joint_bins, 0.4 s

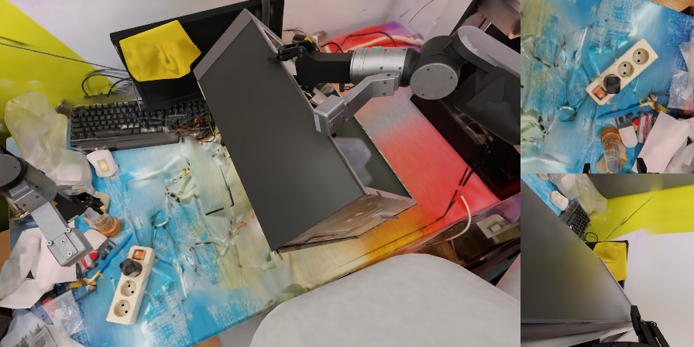R joints 71 75 -58 -117 9 2 35, 497 -128 432, 69 64 -34, 34 13 93, 32. L joints -124 51 136 -82 -8 -50 -71, 443 337 228, -1 1 -100, -34 94 1, 59. Camera 119 68 832, 42 -18 -89, -39 -92 0

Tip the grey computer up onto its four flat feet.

122 142 130 132 140 111 119 0 128 128 128 128 128 128 128 218
